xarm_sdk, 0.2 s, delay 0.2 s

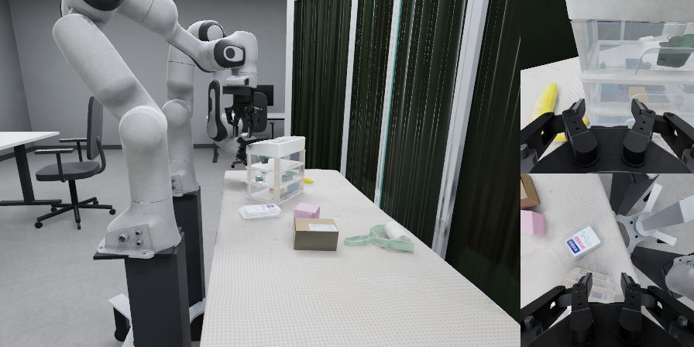R 263 31 284, -4 -4 -100, -92 39 2, 42. L 377 269 87, 72 -56 -41, -61 -79 0, 66. Camera 241 -1128 440, 7 96 -26, 100 -7 0
right.set_servo_cartesian([262.8, 30.9, 283.8, 178.9, -3.0, -112.9])
right.set_gripper_position(422)
left.set_servo_cartesian([377.1, 268.9, 86.6, 179.4, -65.8, -37.3])
left.set_gripper_position(658)

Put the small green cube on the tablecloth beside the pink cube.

right.set_servo_cartesian([229.6, 94.2, 267.8, 177.3, -4.4, -118.9])
left.set_servo_cartesian([348.7, 290.3, 88.5, 180.4, -66.0, -38.2])
left.set_gripper_position(510)
